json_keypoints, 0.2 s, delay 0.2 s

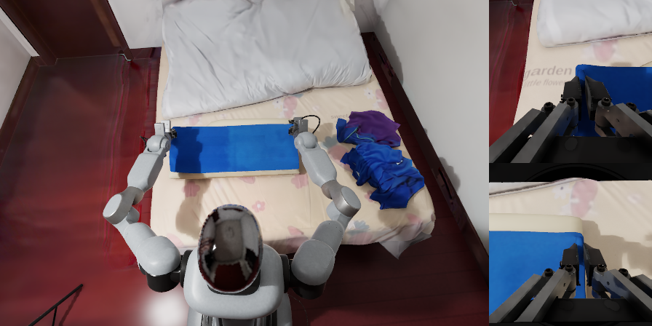R 822 -260 146, 77 7 -64, 8 -100 0, 9. L 771 418 150, 77 6 -63, 8 -100 0, 9. Camera -105 -41 1379, 48 3 -87, 5 -100 -1
{"right": {"points": [730.5, -267.4, 222.7, 821.2, -245.1, 146.0, 823.6, -274.0, 145.9]}, "left": {"points": [678.7, 410.5, 226.4, 772.4, 403.3, 150.4, 770.1, 432.2, 150.4]}}

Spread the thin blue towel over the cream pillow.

{"right": {"points": [755.4, -267.0, 214.1, 846.3, -249.2, 137.2, 848.0, -269.1, 137.2]}, "left": {"points": [702.0, 413.3, 215.7, 794.9, 410.6, 139.1, 793.3, 430.6, 139.1]}}
